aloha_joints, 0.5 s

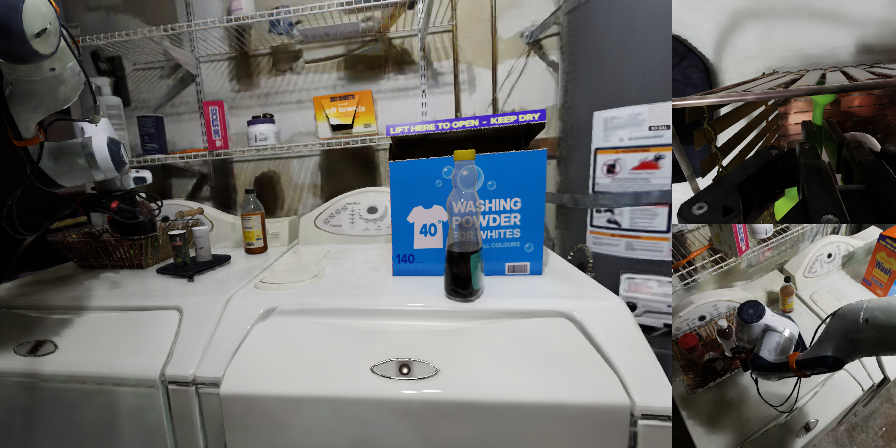R joints 38 45 18 -86 -27 143 43, 480 618 58, 23 17 -96, -46 89 5, 9. Camera 185 -467 250, 69 71 -17, 71 -70 -7
[0.664, 0.780, 0.321, -1.497, -0.477, 2.489, 0.754, 0.10]

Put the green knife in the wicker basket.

[0.697, 0.831, 0.294, -1.438, -0.497, 2.485, 0.773, 0.00]
